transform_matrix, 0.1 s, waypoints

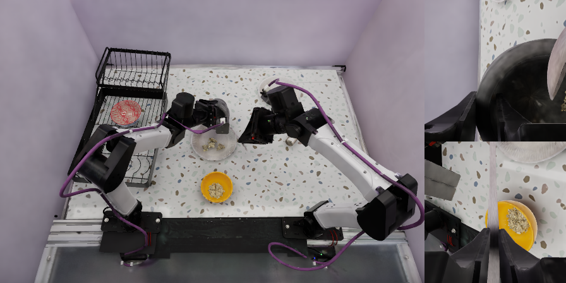R 229 -55 208, 34 60 -72, 8 -79 -61, 10. L 392 33 158, 57 -76 -31, -52 -4 -85, 17. Camera -195 32 942, 49 1 -87, 4 -100 1
right matrix: 0.937 0.084 0.339 0.229 -0.147 -0.785 0.601 -0.055 0.317 -0.613 -0.724 0.208; gripper: 0.010
left matrix: -0.635 -0.521 0.571 0.392 -0.650 -0.040 -0.759 0.033 0.419 -0.853 -0.313 0.158; gripper: 0.017

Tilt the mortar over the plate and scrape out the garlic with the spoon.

right matrix: 0.937 0.088 0.337 0.229 -0.145 -0.781 0.608 -0.055 0.317 -0.619 -0.719 0.211; gripper: 0.000
left matrix: -0.677 -0.432 0.595 0.399 -0.622 -0.095 -0.777 0.029 0.392 -0.897 -0.205 0.187; gripper: 0.000
